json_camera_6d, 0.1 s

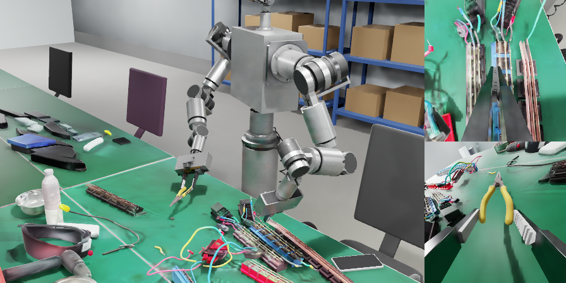R -98 179 1895, -18 77 -62, -88 16 45, 46. L 185 263 1607, -25 62 74, 89 -15 42, 0. Camera 899, 0 -94 -34
{"right": {"position": [-0.098, 0.179, 1.895], "rotation": [-0.446, -0.623, -0.643, -0.877, 0.161, 0.452], "gripper": 0.046}, "left": {"position": [0.185, 0.263, 1.607], "rotation": [-0.377, -0.767, 0.520, 0.893, -0.152, 0.423], "gripper": 0.000}}

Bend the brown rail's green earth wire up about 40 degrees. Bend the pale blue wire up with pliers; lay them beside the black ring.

{"right": {"position": [-0.113, 0.188, 1.910], "rotation": [-0.310, -0.657, -0.687, -0.924, 0.040, 0.380], "gripper": 0.001}, "left": {"position": [0.185, 0.263, 1.607], "rotation": [-0.377, -0.767, 0.520, 0.893, -0.152, 0.423], "gripper": 0.000}}
